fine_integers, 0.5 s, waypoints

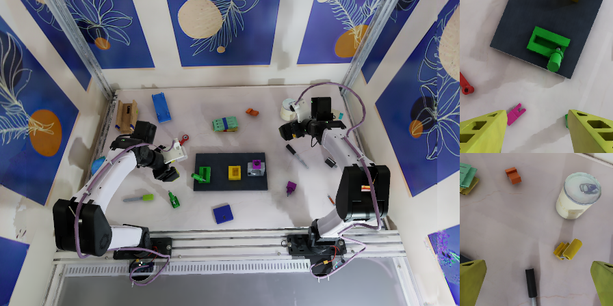R 421 -264 147, 64 24 -73, 41 -91 5, 92. L 256 196 129, 18 -41 -89, -93 -37 -2, 53. Camera -169 -15 949, 51 1 -86, -2 -100 -2
42138,-26420,14692,-27652,-6203,-10985,9193,25609,19597,12900,23481,-15965,5718,5344

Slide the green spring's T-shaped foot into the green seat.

32245,-25393,14195,-25488,-9343,-9592,9278,25519,17046,12111,22286,-19506,3103,5312
